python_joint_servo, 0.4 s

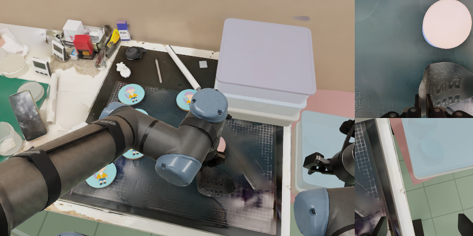R joints -72 -64 -139 -58 85 27, 350 -298 165, 18 -3 -98, -17 -99 0, 88. L joints -104 -84 -133 -53 90 -22, 325 30 99, 0 0 -100, 12 -99 0, 10. Camera -6 10 875, 52 13 -85, 25 -97 0
right.servo_j([-1.257, -1.123, -2.427, -1.005, 1.490, 0.474])
right.gripper.move(0.088)
left.servo_j([-1.816, -1.474, -2.325, -0.917, 1.572, -0.375])
left.gripper.move(0.010)

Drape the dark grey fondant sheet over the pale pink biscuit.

left.servo_j([-1.848, -1.436, -2.255, -1.024, 1.572, -0.408])
